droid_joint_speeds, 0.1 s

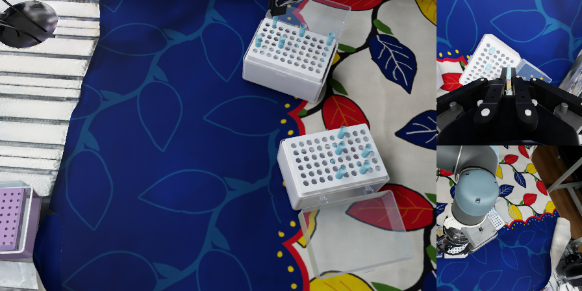R joints -30 -60 69 -97 -90 -45, 655 -242 104, 0 0 -100, 29 -96 -1, 9. Camera 706 218 564, 3 -45 -89, -100 -7 0

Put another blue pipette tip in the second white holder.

[0.00, 0.02, 0.06, -0.08, 0.00, 0.00, 1.00]
